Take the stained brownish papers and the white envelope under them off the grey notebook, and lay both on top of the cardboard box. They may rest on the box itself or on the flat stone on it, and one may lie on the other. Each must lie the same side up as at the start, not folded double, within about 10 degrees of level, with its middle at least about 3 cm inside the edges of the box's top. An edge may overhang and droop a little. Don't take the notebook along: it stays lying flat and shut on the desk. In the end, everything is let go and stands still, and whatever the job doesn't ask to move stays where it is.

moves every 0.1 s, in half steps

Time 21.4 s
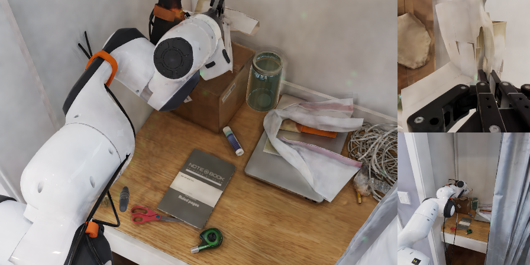C554 R514669459527545585525411539009e446641304

hold
hold
R496508495496502503491
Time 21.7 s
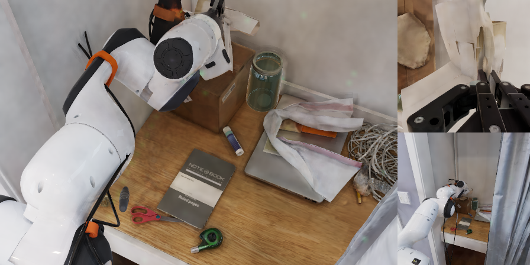C554 R514669459527545585525411539009e446641304

R493512492495502504491
R485522485490502510491
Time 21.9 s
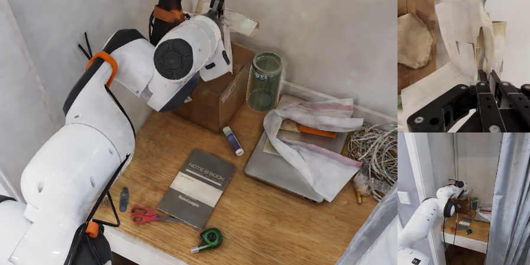C554 R514670459527546585526412540009e446641304

R479530477487502516491
R469540469482504520491
